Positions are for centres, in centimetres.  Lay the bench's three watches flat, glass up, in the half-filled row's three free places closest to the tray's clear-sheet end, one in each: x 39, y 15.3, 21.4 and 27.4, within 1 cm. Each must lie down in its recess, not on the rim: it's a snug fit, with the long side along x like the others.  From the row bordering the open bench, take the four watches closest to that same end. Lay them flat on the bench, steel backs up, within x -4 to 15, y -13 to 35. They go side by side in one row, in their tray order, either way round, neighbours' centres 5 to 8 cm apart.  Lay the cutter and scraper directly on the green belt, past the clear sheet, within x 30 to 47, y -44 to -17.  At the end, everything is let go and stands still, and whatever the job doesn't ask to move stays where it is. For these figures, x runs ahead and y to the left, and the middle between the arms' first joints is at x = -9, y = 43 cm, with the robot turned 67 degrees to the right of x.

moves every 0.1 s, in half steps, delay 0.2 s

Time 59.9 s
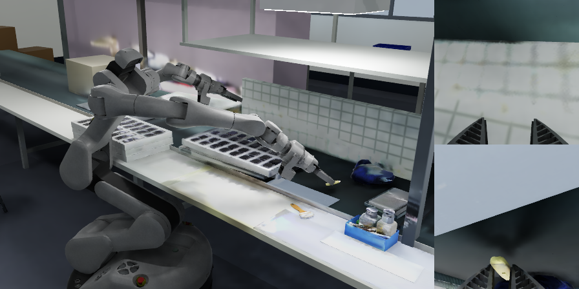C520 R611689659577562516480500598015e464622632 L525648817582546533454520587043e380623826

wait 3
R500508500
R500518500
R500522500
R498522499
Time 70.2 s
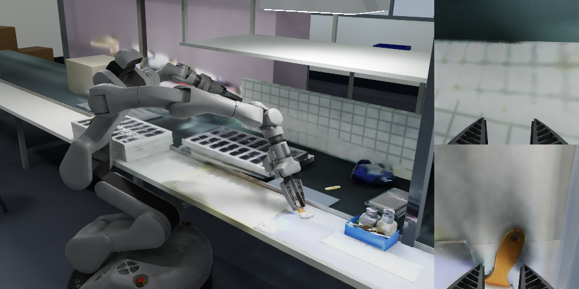C520 R575701625533585460577501564032e466613638 L525648817582546533454520587043e380623826

R503500508500498500492
R501500503500500500492
R499500497500500500492
R500498500500500500492
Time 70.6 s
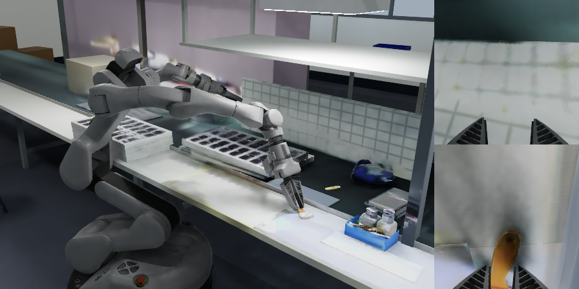C520 R575701625532586460577501564019e466613638 L525648817582546533454520587043e380623826

R501498498500500500492
R501500498500500500495
R497502501500500500495
R499456502500500500506
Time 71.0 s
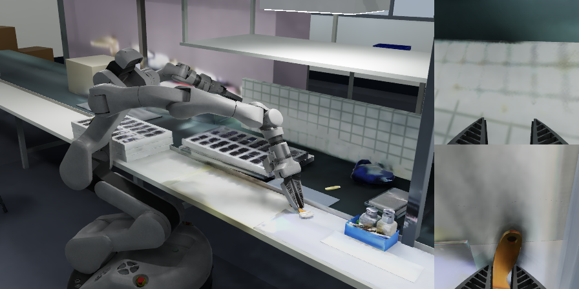C520 R575701625533586460577501564018e466611638 L525648817582546533454520587043e380623826

R502408501e499450493
R505426498
R504472491
R501494494
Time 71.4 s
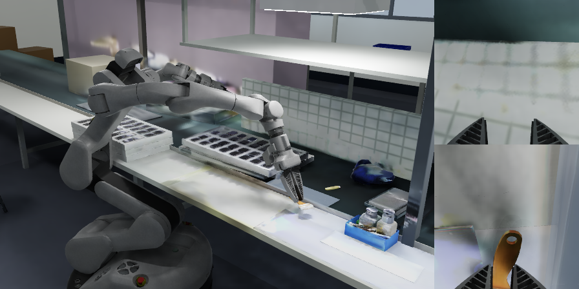C520 R575690626532586460577500564018e466607637 L525648817582546533454520587043e380623826

R502494496
R502494496
R502496496
R502496496
hold
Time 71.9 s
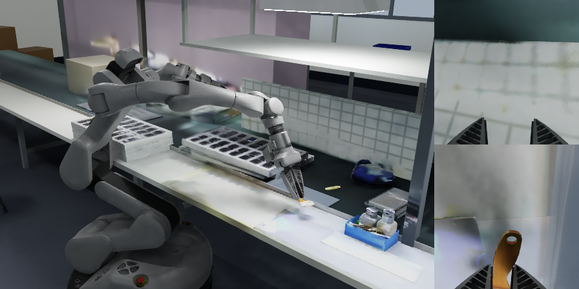C520 R575690626532586460577501564018e466606637 L525648817582546533454520587043e380623826

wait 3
R506498501501498498500e501504503
R526494506498492495500e501504503
R549492509496482489500e501506503
R571488528497472483500e500508500
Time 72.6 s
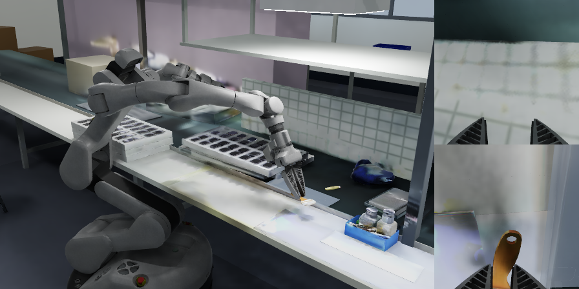C520 R577688624535584459576500565018e466606637 L525648817582546533454520587043e380623826

R580486533498466481500e499510497
R583484545495460482500e499512502
R583480558493454481500e500514504
R577482576495450482500e501514503
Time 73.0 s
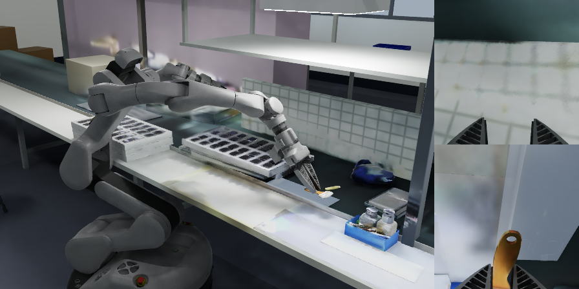C520 R597681633559575470553493585018e466608637 L525648817582546533454520587043e380623826

R561492583495448487500e499514502
R543498588493446490500e501514503
R524508591495448496500e500514500
R503518583496450500500e499514502
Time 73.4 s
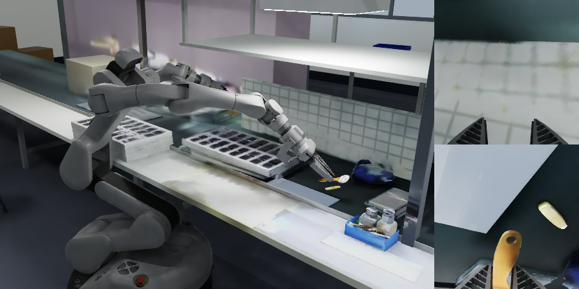C520 R609677648574567489520494598018e466610637 L525648817582546533454520587043e380623826

R487524580492452503500e500514500
R473536567495456506500e499512497
R465540556496462509500e500512500
R462538540495470511500e499510502
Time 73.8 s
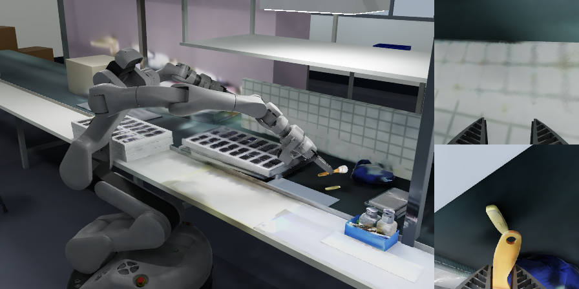C520 R609680665573567513484498599018e466612637 L525648817582546533454520587043e380623826

R462534529498476510500e499508502
R470528521498482508500e500508500
R480522510499490506500e500506500
R491512505e499504502
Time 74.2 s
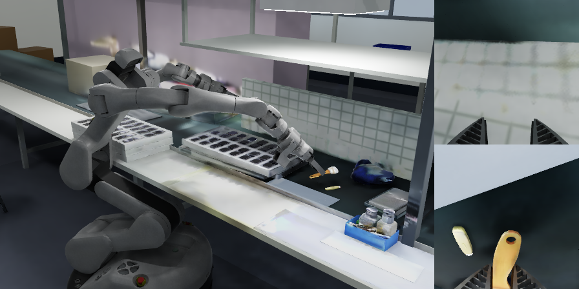C520 R602685672565572524465500594018e466613637 L525648817582546533454520587043e380623826

R495508502
R495508502
R497508503
R497506503
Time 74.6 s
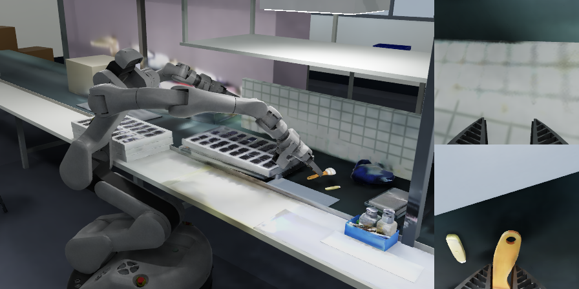C520 R601686672564572524465500594018e466613637 L525648817582546533454520587043e380623826

R497506503
hold
hold
hold
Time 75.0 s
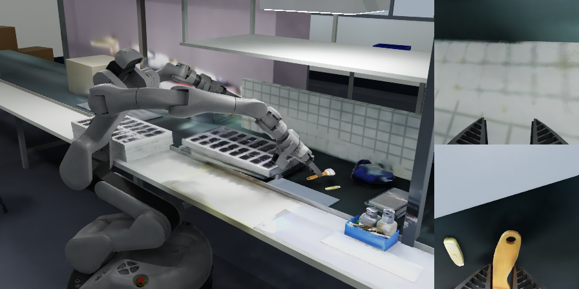C520 R601687672564573524464500593018e466614637 L525648817582546533454520587043e380623826

R500512500500500500508
R500524500
R499526502
R502522501
R503520499
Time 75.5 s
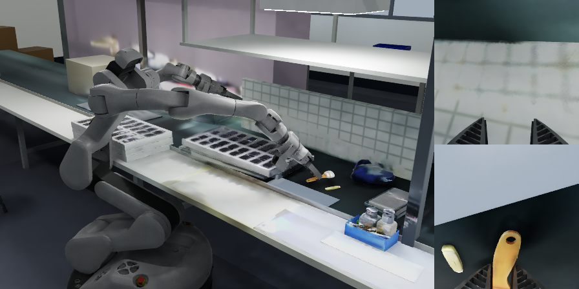C520 R601690672564573525465500593018e466615637 L525648817582546533454520587043e380623826

R502516501
R502514501
R503508499500500500514
R501506498500500500514
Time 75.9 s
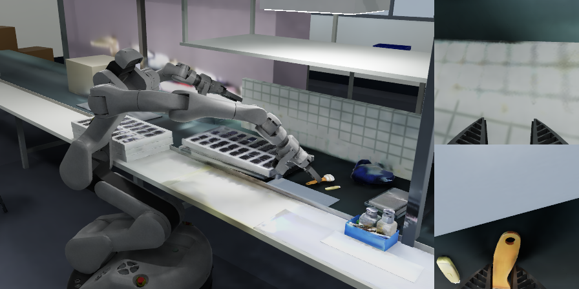C520 R601693672564573525465499594020e466618639 L525648817582546533454520587043e380623826

R498504499500500500508
hold
R503496499
R504494500
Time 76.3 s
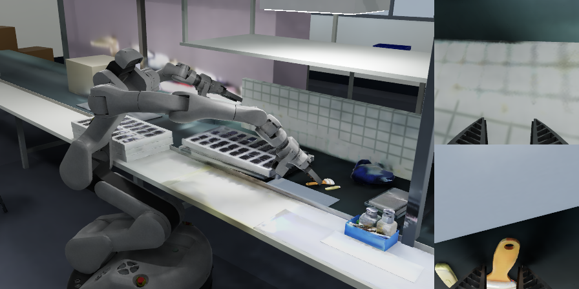C520 R601695672564573525465499594030e466618638 L525648817582546533454520587043e380623826

R489464486500500500524
R473432472500500500524
R474406457499500497512
R473404454
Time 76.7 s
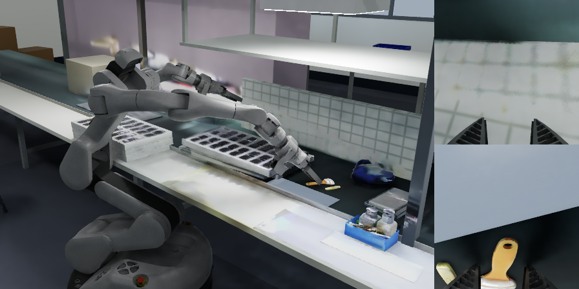C520 R598690670563573525464499593051e464612632 L525648817582546533454520587043e380623826

R471406458
R469410457
R481444474
R496476489
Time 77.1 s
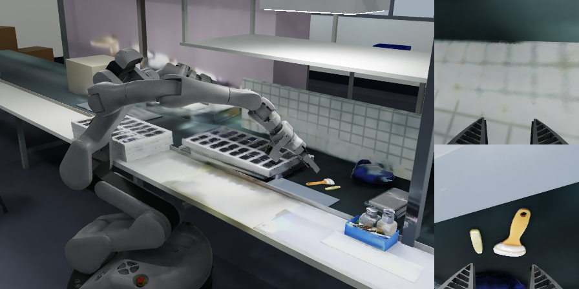C520 R592672662564573525464500593052e460599620 L525648817582546533454520587043e380623826

R497496501
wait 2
R492498503501498503500e497494497
R471496504498492504500e490482489
R445494505493486506500e479464475
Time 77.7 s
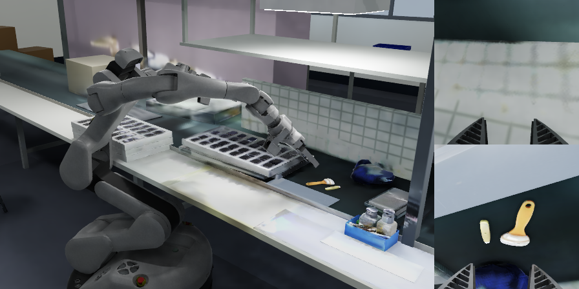C520 R591669661564573525464500593052e457594617 L525648817582546533454520587043e380623826

R418494501488480508500e467450467
R392494500486476511500e456438462
R370494499487472514500e446432460
R353494498486472516500e437432460
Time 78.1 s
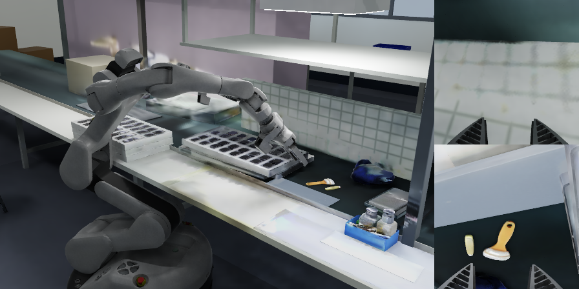C520 R574670663555579528451503587052e451586611 L525648817582546533454520587043e380623826

R342498497488474516500e432436462
R340500498490474517500e431444464
R351500499491476515500e433454469
R370502499492480512500e439464474
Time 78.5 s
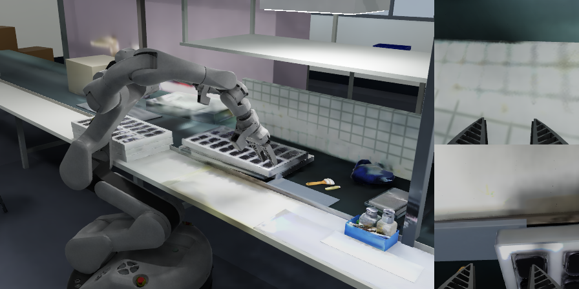C520 R541671664538587531434502575052e440574604 L525648817582546533454520587043e380623826

R396502500496484509500e452474480
R436500499497490505500e468484487
R478498496e486494496
R495500496
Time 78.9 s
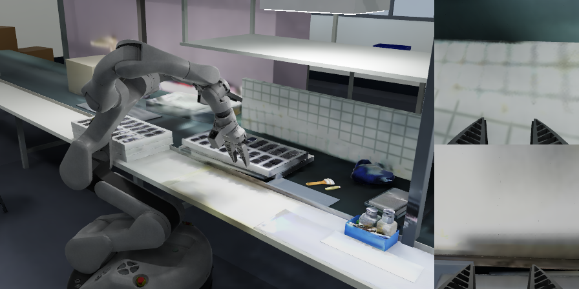C520 R520671665528591532426499567052e431568600 L525648817582546533454520587043e380623826

R498502495
R500502496
R500502496
R499502497
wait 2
L505502489498502499500e505504503
L518510456494510499500e523518508
L535518410491522500500e545534517
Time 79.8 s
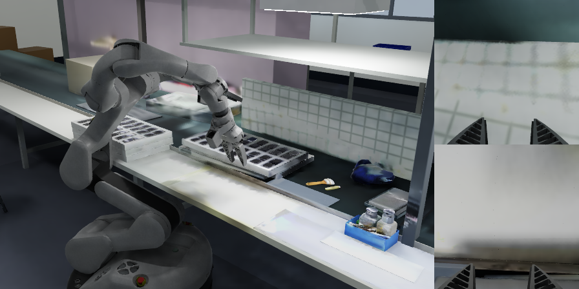C520 R520671664528591532426499567052e429568600 L525649814583547531455521587043e383626828

L550520364488534501500e570546521
L553516324487544500500e589554522
L548508293488552497500e606554518
L534500271493560497500e619548514
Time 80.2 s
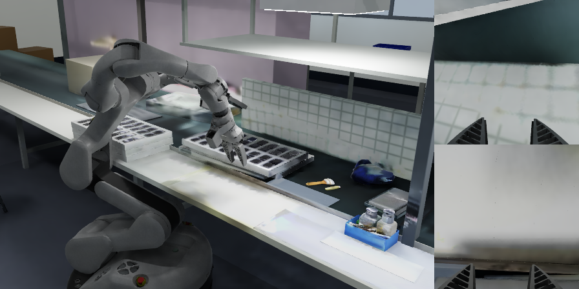C520 R519671664528591532426499567052e429568600 L534655784586550505478528593043e398633830

L515492269499562497500e634534507
L495490273504564495500e641516501
L476494290511564494500e637498495
L460504320518560495500e630480490
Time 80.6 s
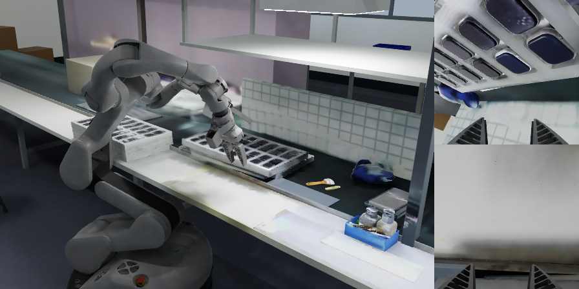C520 R519671664528591532426499567052e429568600 L535657743581551471516530594043e419638832

L453512355524554496500e619466487
L454524390527548495500e604454484
L463526428528540493500e583448483
L470532455527530495500e567448485
